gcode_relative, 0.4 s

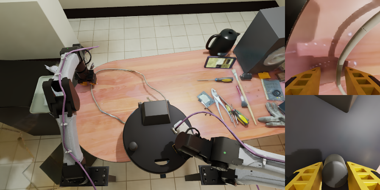R 121 -111 115, 39 27 -88, 58 -81 1, 33. L 477 347 15, -3 -6 -100, 0 -100 6, 34. Camera -26 36 830, 46 1 -89, -1 -100 -2

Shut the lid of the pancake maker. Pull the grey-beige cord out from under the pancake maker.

T1 G91 G1 X0.0 Y0.0 Z0.0 A0.0 B0.0 C0.0 S18.0
T2 G91 G1 X-0.8 Y-2.2 Z3.0 A-0.4 B-0.1 C0.7 S35.2
